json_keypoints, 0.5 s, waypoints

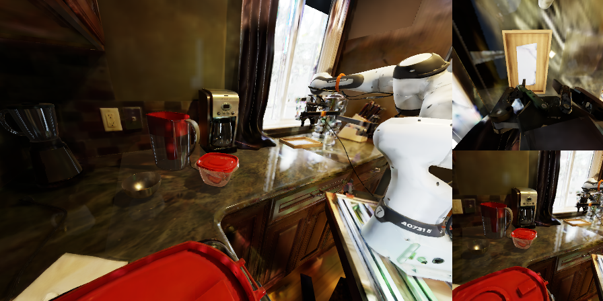R 700 207 136, 1 3 -100, -79 -62 -2, 69. Camera -507 377 362, 88 31 -37, 35 -94 4
{"arm": {"points": [698.6, 203.6, 256.3, 734.9, 234.2, 137.4, 664.6, 179.3, 135.3]}}

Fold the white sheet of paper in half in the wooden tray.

{"arm": {"points": [679.5, 200.9, 273.4, 719.6, 233.9, 153.2, 637.7, 168.5, 153.6]}}
